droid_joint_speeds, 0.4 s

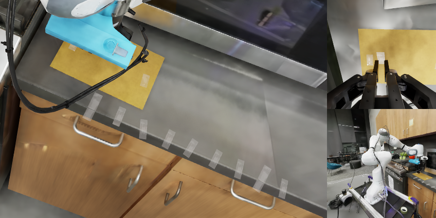R joints 53 48 -75 -128 66 127 -36, 508 -183 182, 6 -1 -100, -45 -89 -2, 13. Camera 3 2 1008, 39 -33 -86, -13 -95 30

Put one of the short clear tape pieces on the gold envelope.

[-0.04, 0.02, 0.06, 0.00, 0.06, 0.03, -0.04, 1.00]
